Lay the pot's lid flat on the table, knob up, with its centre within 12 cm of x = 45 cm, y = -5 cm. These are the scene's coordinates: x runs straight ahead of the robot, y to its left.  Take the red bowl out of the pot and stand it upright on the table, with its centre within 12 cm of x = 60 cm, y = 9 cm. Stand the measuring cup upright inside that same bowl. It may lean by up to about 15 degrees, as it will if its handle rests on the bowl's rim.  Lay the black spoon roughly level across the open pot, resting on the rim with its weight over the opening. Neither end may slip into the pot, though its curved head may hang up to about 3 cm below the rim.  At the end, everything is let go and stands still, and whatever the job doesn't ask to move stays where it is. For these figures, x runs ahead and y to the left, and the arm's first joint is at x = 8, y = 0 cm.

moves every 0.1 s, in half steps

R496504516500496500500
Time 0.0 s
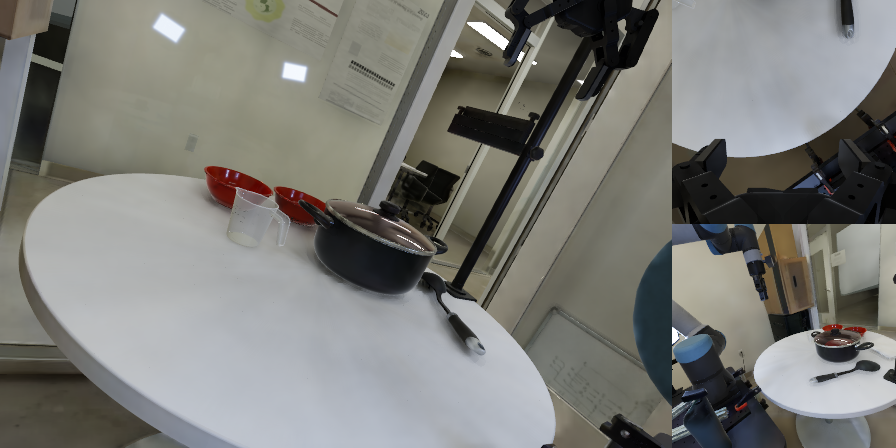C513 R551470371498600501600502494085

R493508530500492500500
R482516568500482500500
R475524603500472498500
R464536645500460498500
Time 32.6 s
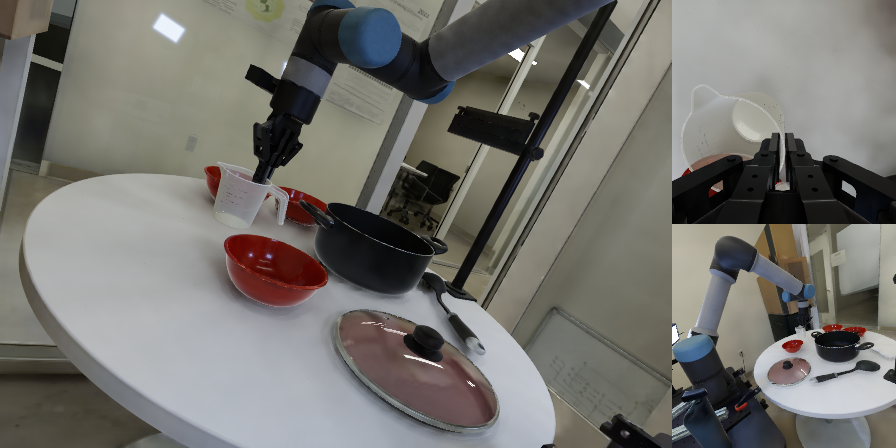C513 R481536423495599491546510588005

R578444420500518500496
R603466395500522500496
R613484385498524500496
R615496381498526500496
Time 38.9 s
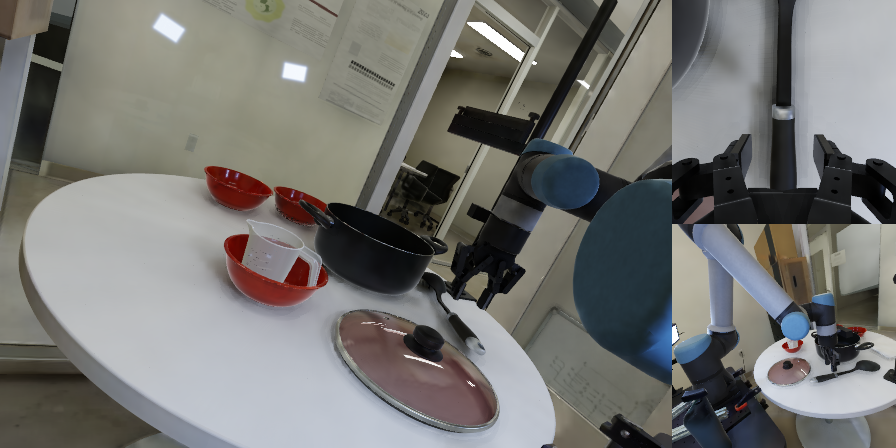C513 R590554427500600500599500510048

R502592496
R500576496
R500550498
R500530498
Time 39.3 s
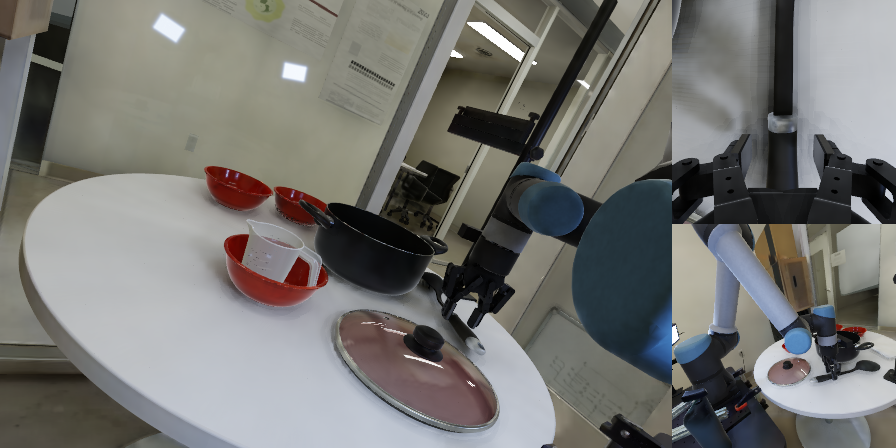C513 R590565427500600500599500511048

R500514498500498500484
R500506498500498500484
R500500498500498500470
R500496498500498500470
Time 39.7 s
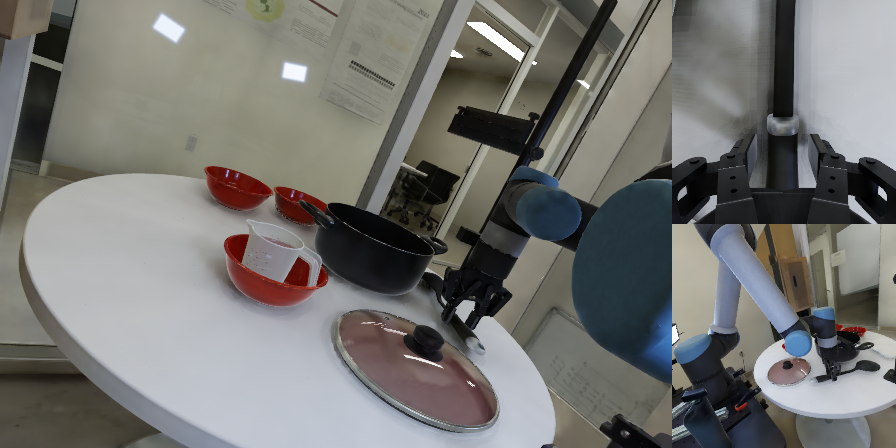C513 R590566427500600500599500511041

R500492500500498500460
R500488500500500500468
R502478498500500500475
R506468496500500500476
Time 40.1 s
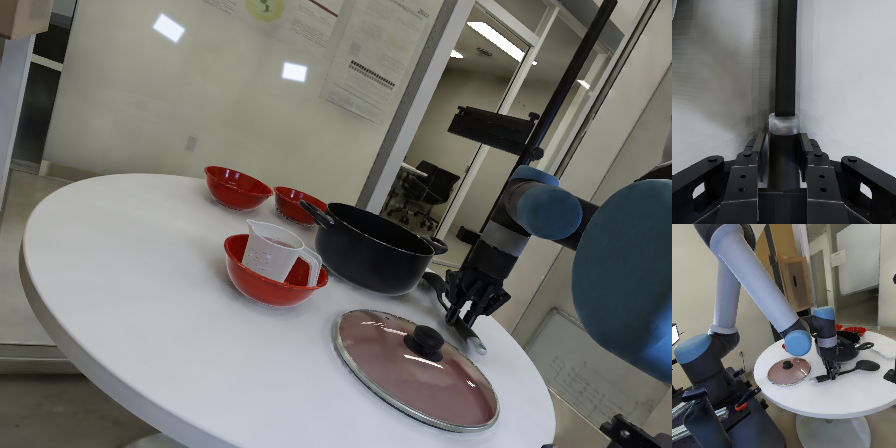C513 R590566426500600500599500512024

R522458481500500500476
R535448467500500500476
R553450451
R565452440
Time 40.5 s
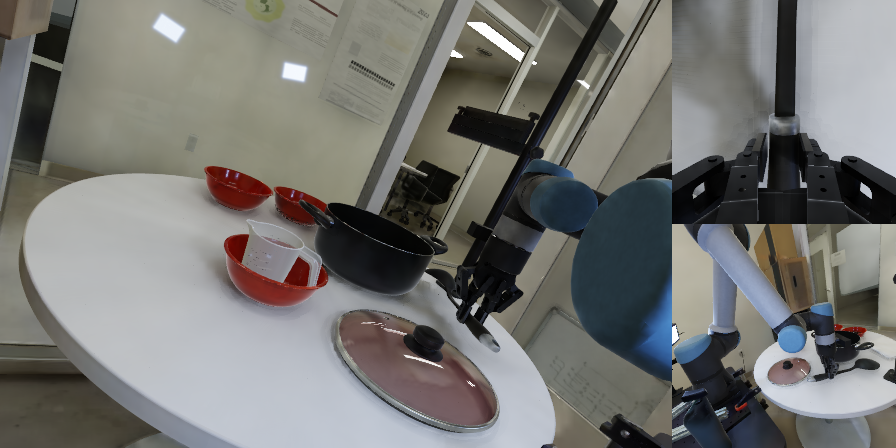C513 R593562424500600500599500512024

R559462445
R549468453
R533478469
R520484482
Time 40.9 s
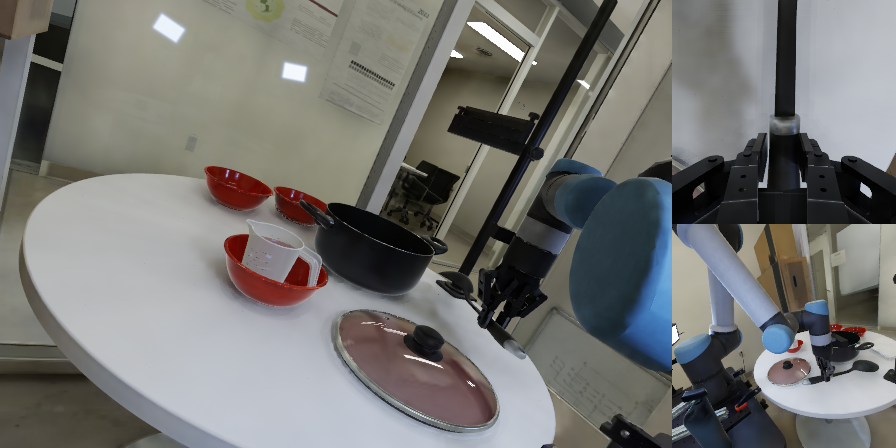C513 R600558417500600499599500512024

R510490492
R504492498
R502494500
R500494500
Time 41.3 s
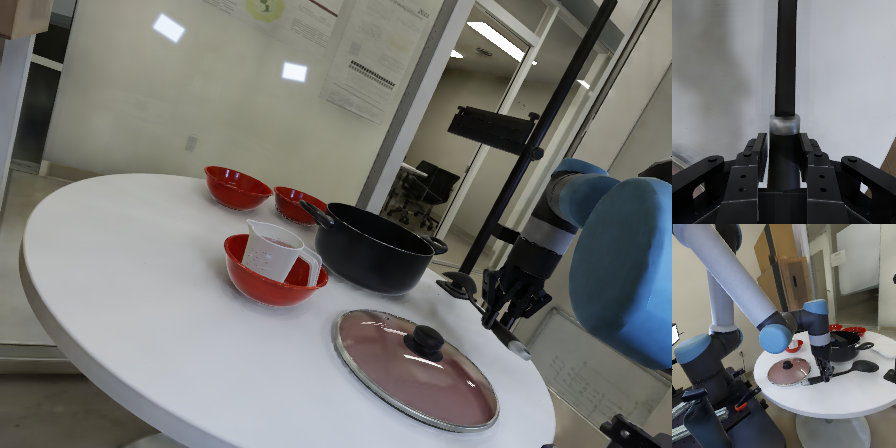C513 R601557416500600500599500512024

R500496500
hold
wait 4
R500486500
R500470500
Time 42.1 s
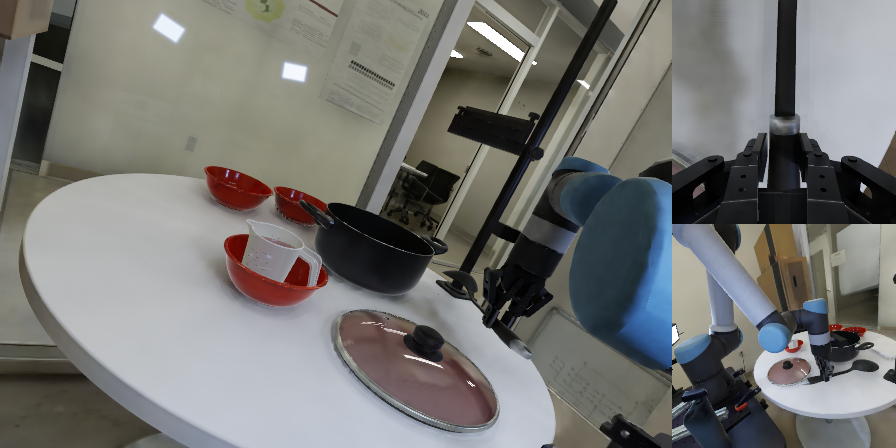C513 R601556416500600500599500512024

R500430500
R500394502
R498360504
R496338504
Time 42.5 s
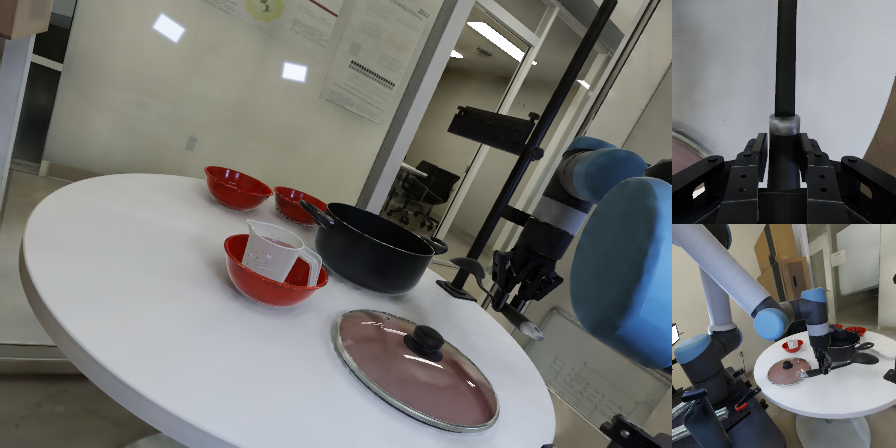C513 R601548416500600499599500512024

R480348508
R462364515502500498490
R419408530500500494490
R381446543500500492490
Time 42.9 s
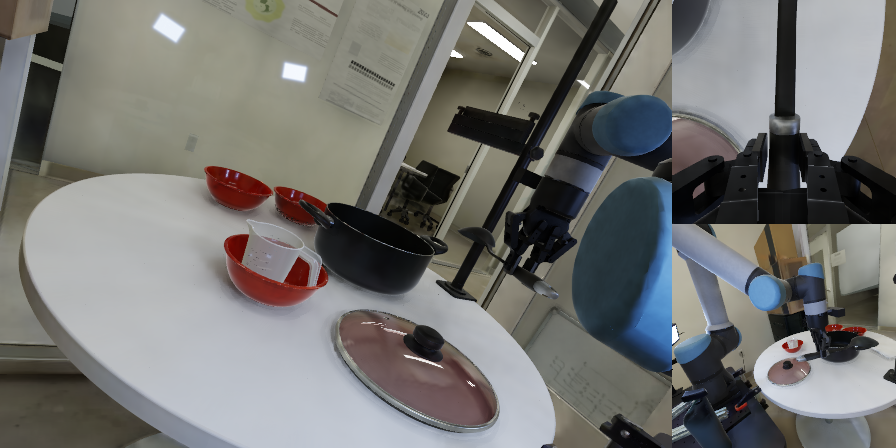C513 R597529418500600500599500512024

R341476558498500490490
R312494569498500488490
R294504573498500486490
R286508575498500486490
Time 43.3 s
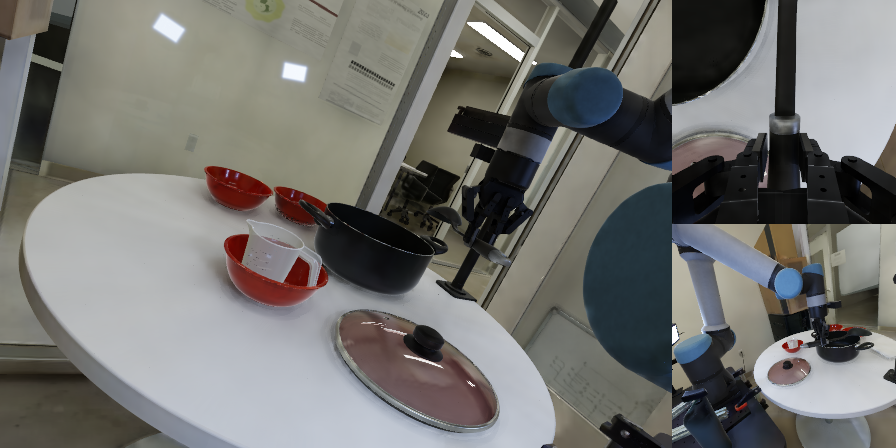C513 R580527424504600499599496511024

R294510571498500486490
R304512567498500488490
R335522556498500490490
R365532545498500492490
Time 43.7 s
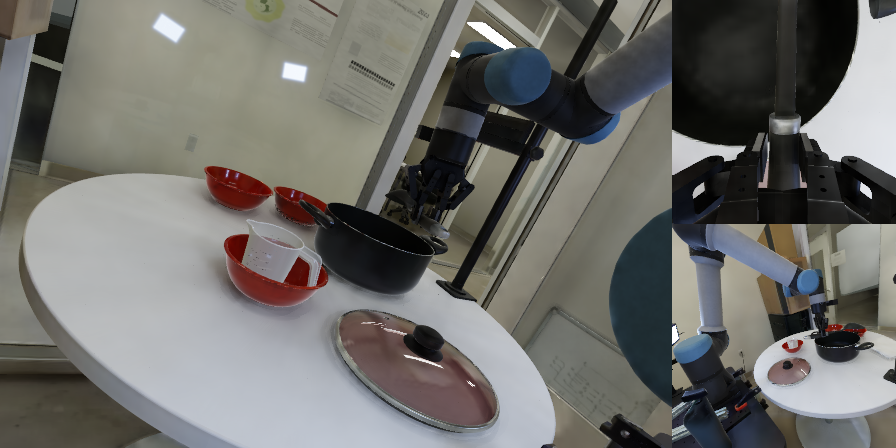C513 R553528434510599498599490511024

R413550528
R450564515
R476564509
R490558504
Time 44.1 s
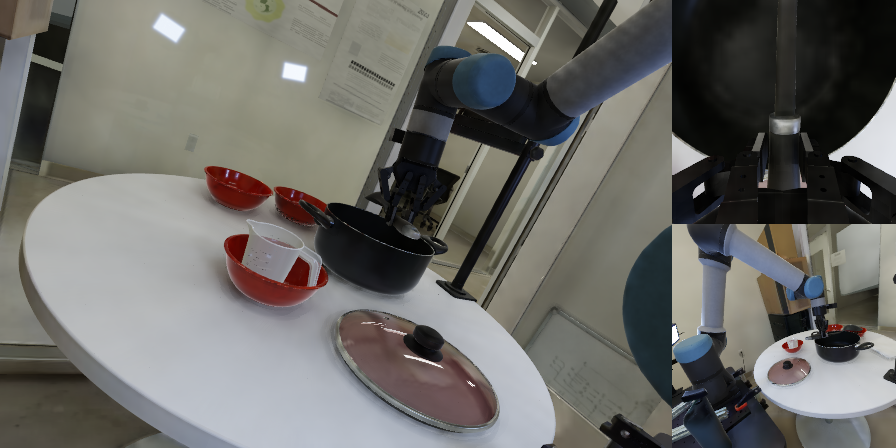C513 R546535436512599497599488511024

R494542502
R496526500
R498516500
R498510498
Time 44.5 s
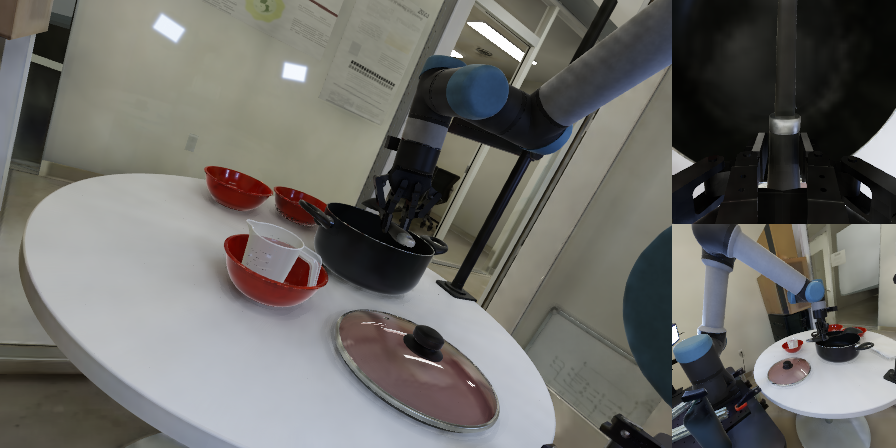C513 R545538437512599497599488511024

R498508498500500500522
R498508498500500500522
R498508498500500500522
R498506498500500500522
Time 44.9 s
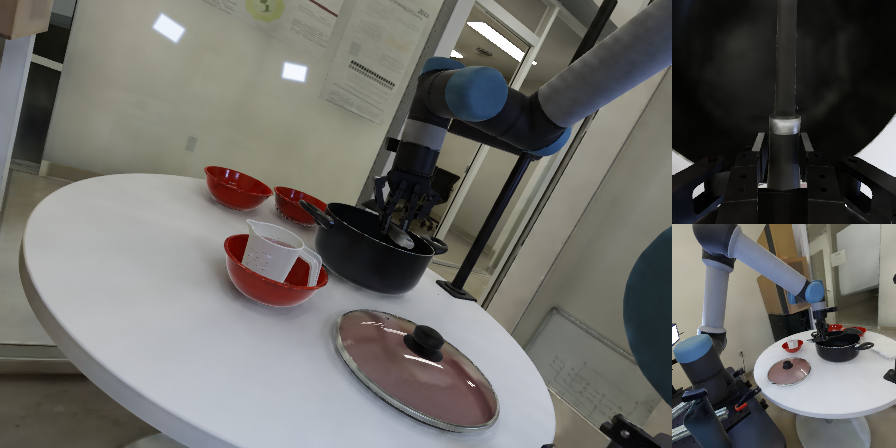C513 R545539436512599497599488511024

R500504500500500500522
R500500500498500500507
hold
hold
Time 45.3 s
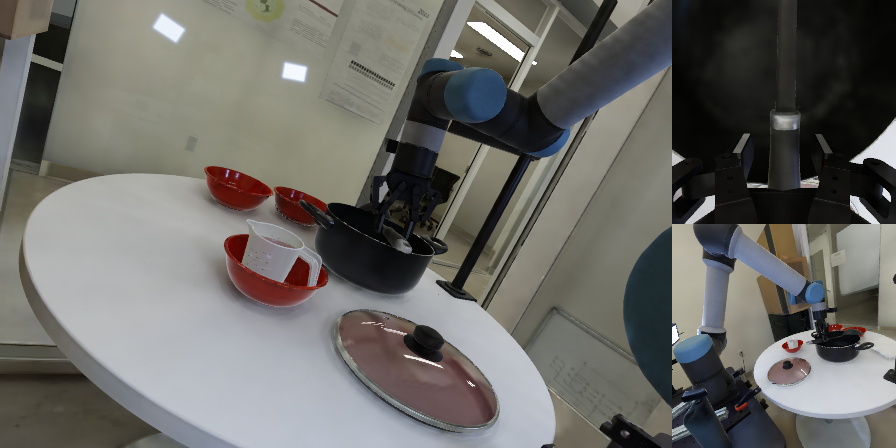C513 R545539436512599497599488511046

hold
R500484502
R500470502
R500436502
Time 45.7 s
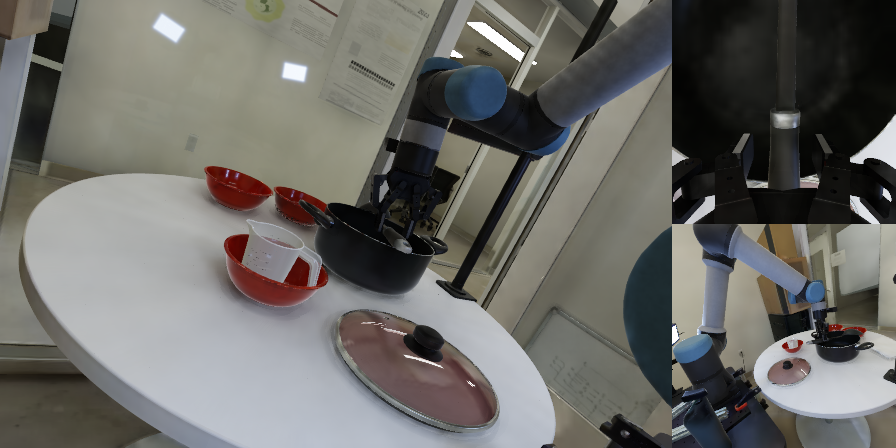C513 R545539436512599496599488512046

R500404502
R502368502502500500520
R502342502502500500520
R502342502502500500533
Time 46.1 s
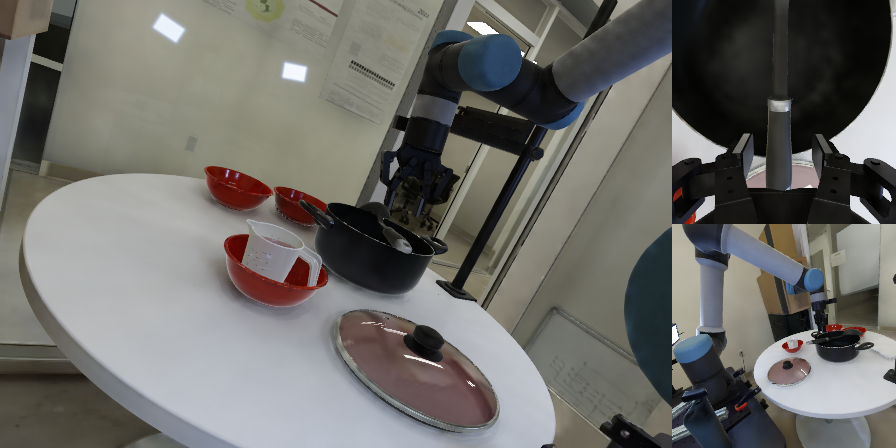C513 R545525436512599496599488512050

R502348500502500500533
R502378500502500500531
R502406500502500500519
R502438500502500500513
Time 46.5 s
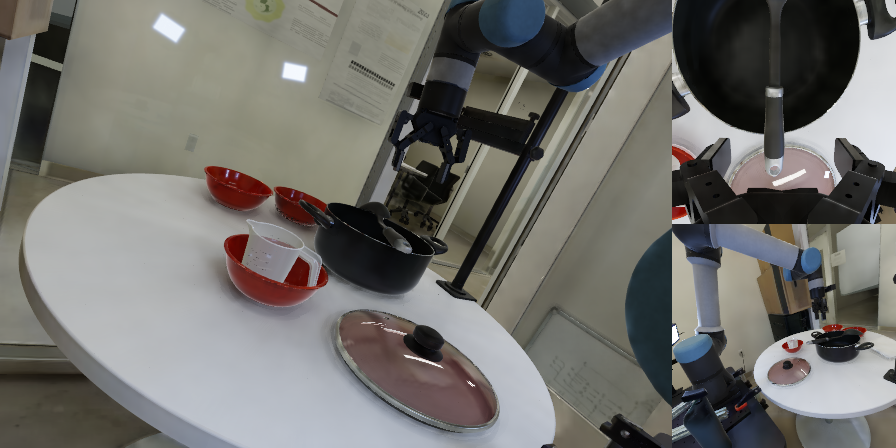C513 R545510436512599496599488512080

R502462502502500500506
R500478502
R500486502
R500490502
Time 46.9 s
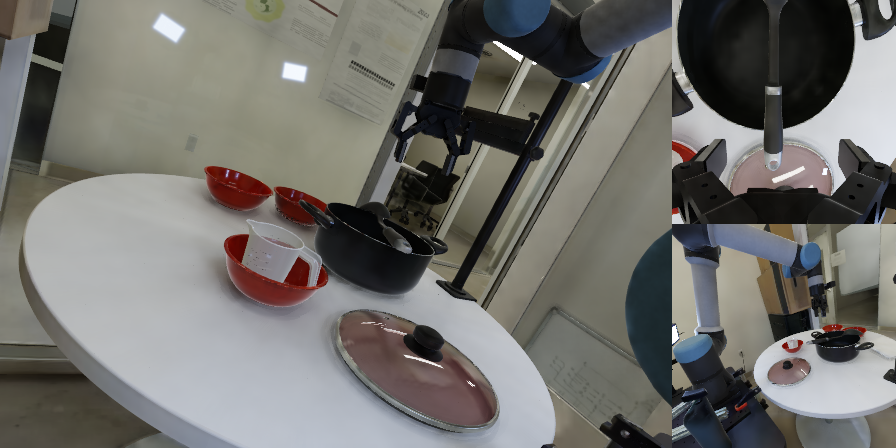C513 R545507436512599496599488512085

R502492502
R502492502
R502494500
R500496500
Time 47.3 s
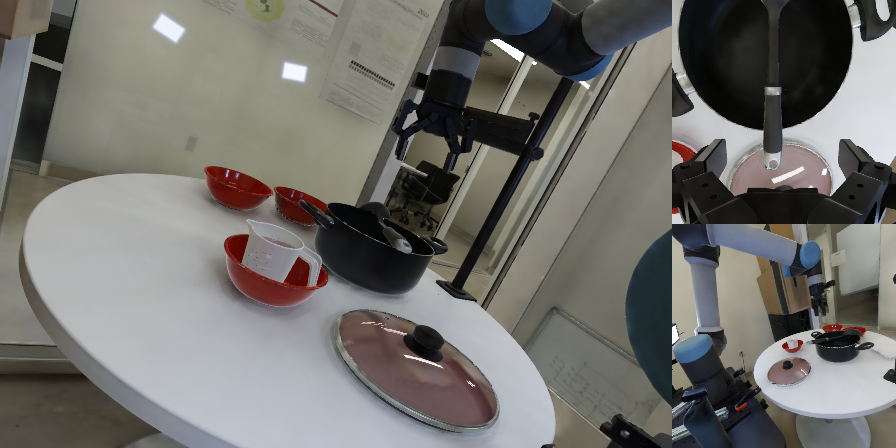C513 R545507436512599497599488512085

hold
hold
hold
hold
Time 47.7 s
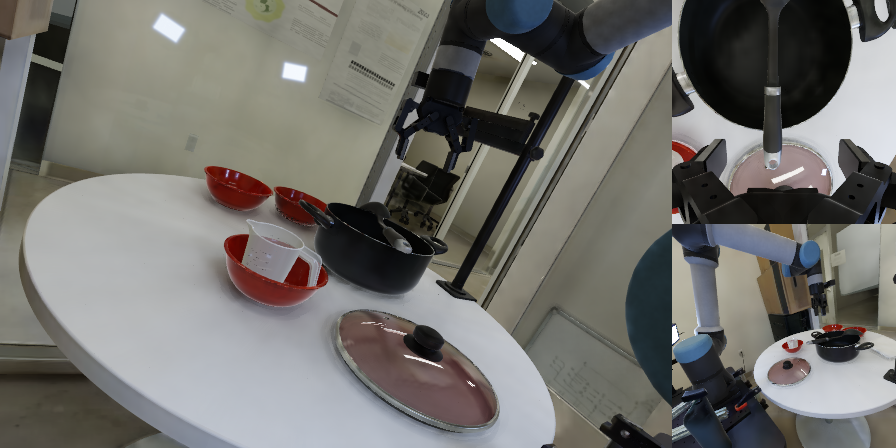C513 R545506436512599497599488511085

hold
hold
hold
hold
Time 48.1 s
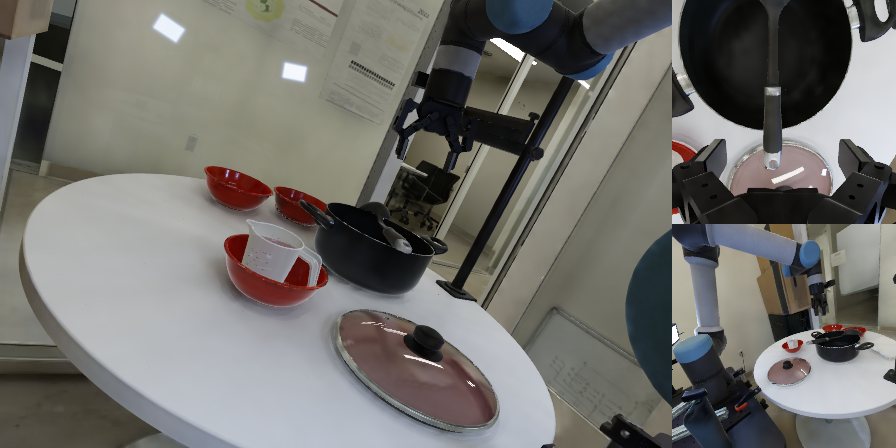C513 R545506436512599497599488511085

hold
hold
hold
hold
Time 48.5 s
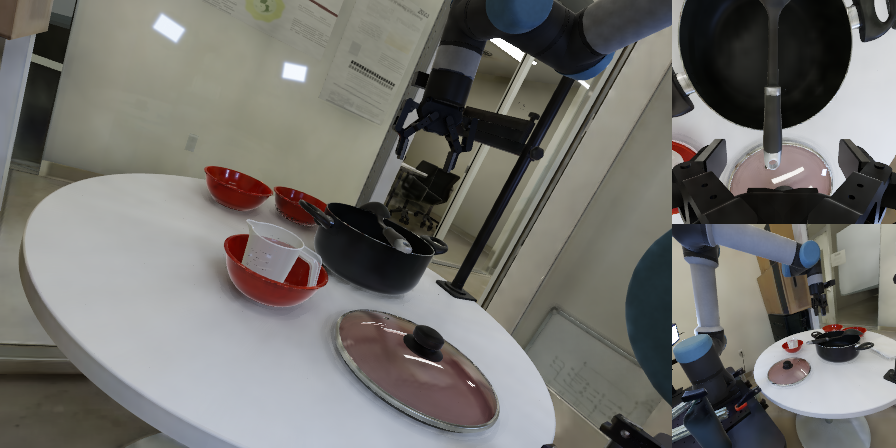C513 R545506436512599497599488511085

done
